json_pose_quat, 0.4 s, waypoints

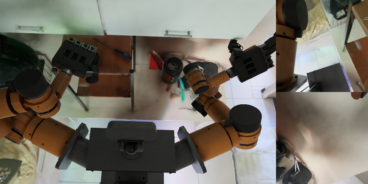R 427 -520 750, 92 1 -38, 0 100 1, 150, tips -94 -46 167, -184 -207 115, -160 -231 111, -38 -91 43, -19 -109 35. L 259 219 713, -14 13 -98, 91 41 -7, 85, tips -96 66 156, -130 156 146, -103 174 151, -37 91 42, -19 109 35. Camera -149 -13 1515, 36 -1 -93, 3 -100 2
{"right": {"position": [0.427, -0.520, 0.750], "rotation": [0.555, 0.001, 0.832, 0.005], "gripper": 0.150, "thumb": [-0.094, -0.046, 0.167], "index": [-0.184, -0.207, 0.115], "middle": [-0.160, -0.231, 0.111], "ring": [-0.038, -0.091, 0.043], "little": [-0.019, -0.109, 0.035]}, "left": {"position": [0.259, 0.219, 0.713], "rotation": [0.096, -0.543, -0.834, -0.018], "gripper": 0.085, "thumb": [-0.096, 0.066, 0.156], "index": [-0.130, 0.156, 0.146], "middle": [-0.103, 0.174, 0.151], "ring": [-0.037, 0.091, 0.042], "little": [-0.019, 0.109, 0.035]}}

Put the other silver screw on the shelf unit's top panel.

{"right": {"index": [-0.183, -0.206, 0.116], "middle": [-0.160, -0.230, 0.112], "ring": [-0.038, -0.091, 0.042], "little": [-0.019, -0.109, 0.034]}, "left": {"position": [0.242, 0.231, 0.712], "rotation": [0.096, -0.543, -0.834, -0.019], "ring": [-0.037, 0.091, 0.043], "little": [-0.019, 0.109, 0.034]}}
